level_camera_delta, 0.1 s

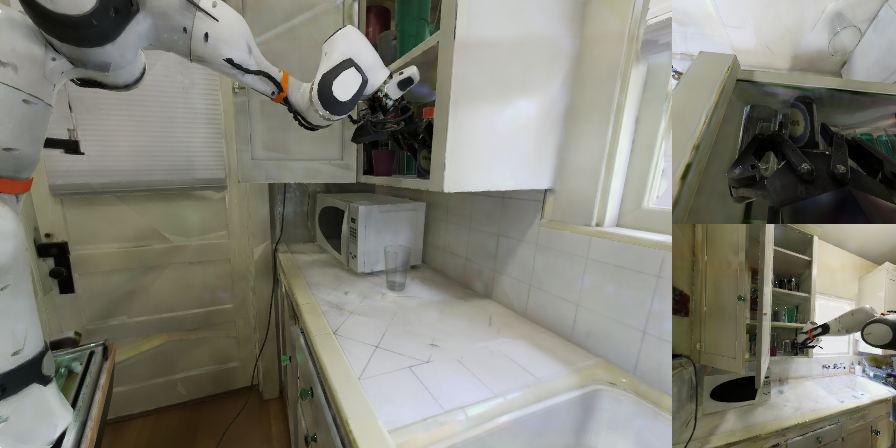R 232 -29 706, 68 69 26, -37 1 93, 68. Camera 390, 0 20 98, 100 0 0

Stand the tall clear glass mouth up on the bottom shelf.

R497488499502500499501
